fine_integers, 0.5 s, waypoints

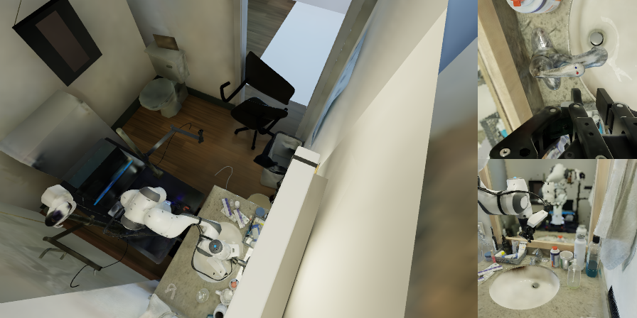R 632 -6 230, 24 2 -97, -95 19 -24, 22. Camera 703 -46 1782, -22 38 -90, 87 50 0
63219,-647,22993,-18665,22624,-2126,2224

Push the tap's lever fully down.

done
